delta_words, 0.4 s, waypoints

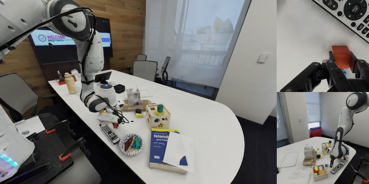R -175 568 615, 3 99 14, -97 0 23, 29. Camera 591, 0 43 90, 100 1 0

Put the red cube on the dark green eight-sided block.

R right 4 up 52 near 7 cw 2 close 28
